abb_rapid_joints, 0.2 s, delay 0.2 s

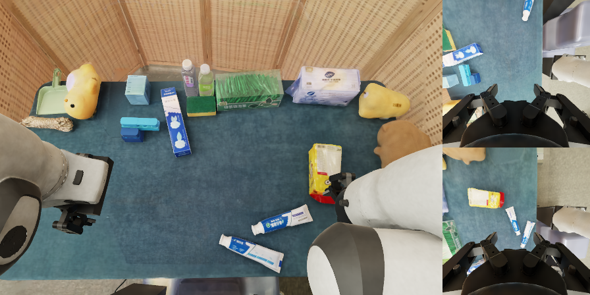R joints 1 -40 0 -154 -1 114 45, 330 -247 303, 0 -2 -100, -100 -3 0, 85. L joints 0 -40 -1 -154 0 113 44, 325 249 298, -3 1 -100, -100 0 3, 85. Camera 263 -20 831, 35 2 -93, 8 -100 1
T_ROB_R: MoveAbsJ [1.0,-40.1,0.1,-154.1,-1.1,113.6,44.9], vmax, fine, tool0;
T_ROB_R: g_MoveTo 84.9;
T_ROB_L: MoveAbsJ [0.3,-39.9,-0.8,-154.3,0.4,112.7,44.3], vmax, fine, tool0;
T_ROB_L: g_MoveTo 85.0;

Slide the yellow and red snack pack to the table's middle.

T_ROB_R: MoveAbsJ [1.6,-36.4,-2.3,-154.2,-3.5,117.9,33.3], vmax, fine, tool0;
